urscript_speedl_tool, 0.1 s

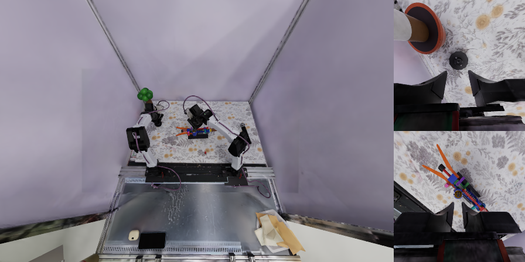R -16 775 485, -39 85 35, 66 0 75, 24. L -374 878 620, 0 83 56, 90 25 -36, 58. Camera 972, 0 87 50, 100 0 0

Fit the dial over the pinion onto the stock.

speedl(in_tool([0.000, 0.000, 0.000, 0.00, 0.00, 0.00]), a=5) # right
rq_move(187) # right
speedl(in_tool([0.000, 0.000, 0.000, 0.00, 0.00, 0.00]), a=5) # left
rq_move(86) # left
